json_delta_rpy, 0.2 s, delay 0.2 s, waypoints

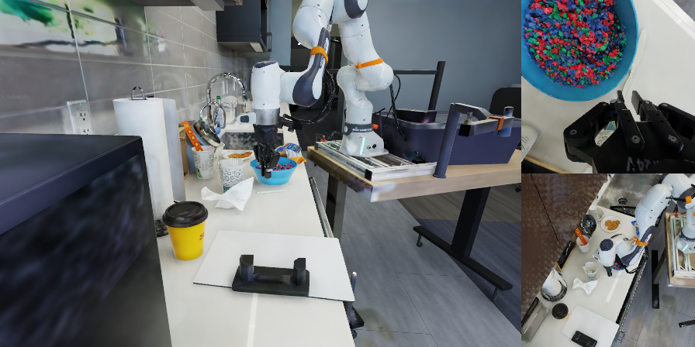R 511 281 66, -3 -2 -100, -26 96 -2, 21. Camera 750 1113 380, -24 -91 -34, -97 25 1

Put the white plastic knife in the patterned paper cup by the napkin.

{"arm": {"position": {"x": 15.8, "y": 8.3, "z": -26.8}, "rotation": {"roll": 0.0, "pitch": 4.1, "yaw": -2.1}}}
